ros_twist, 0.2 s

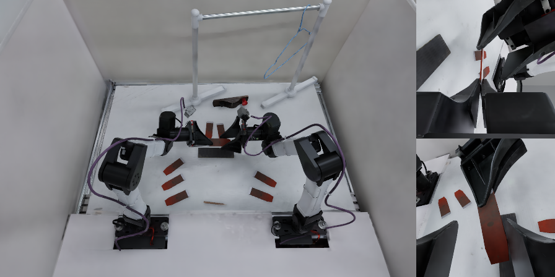R 306 -14 144, -2 100 -2, 96 1 -29, 63. L 310 42 132, 17 -96 -23, -31 -27 91, 2. Camera -162 53 978, 50 -1 -87, -1 -100 0

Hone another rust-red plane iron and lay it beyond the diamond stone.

right_twist: {linear: {x: 0.004, y: -0.010, z: -0.013}, angular: {x: 0.06, y: 0.68, z: 0.01}}
right_gripper: {position: 0.064}
left_twist: {linear: {x: 0.002, y: 0.005, z: -0.001}, angular: {x: -0.27, y: -0.63, z: -0.04}}
left_gripper: {position: 0.000}
